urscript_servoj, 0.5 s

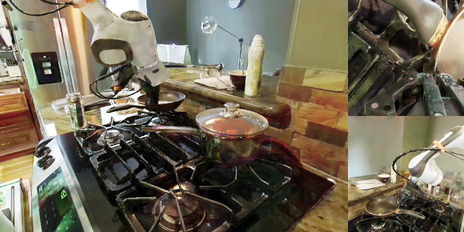R joints 10 -1 2 -141 46 159 15, 545 130 125, 35 33 -88, 61 63 48, 5. Camera 179 -530 377, 52 77 -36, 83 -56 -2
servoj([0.1808, -0.0139, 0.0350, -2.4592, 0.8047, 2.7772, 0.2661])
rq_move(239)

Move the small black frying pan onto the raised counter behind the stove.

servoj([0.1724, -0.0622, 0.0269, -2.4815, 0.7833, 2.7406, 0.2907])
rq_move(255)
